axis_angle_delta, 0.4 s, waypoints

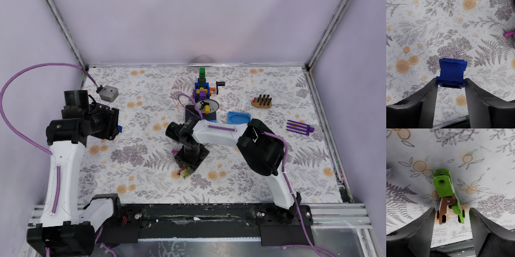R 185 45 20, 0 0 -100, -58 -82 0, 46. L 240 292 238, 63 -22 -74, -33 -94 0, 35. Camera -192 20 958, 51 0 -86, -1 -100 0

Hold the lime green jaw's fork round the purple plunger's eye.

right position: -0.1 0.1 -0.5; rotation: 0.97 0.13 0.20 0.7
left position: 0.0 0.0 0.0; rotation: 0.55 0.59 0.59 0.1; gripper: 2.4
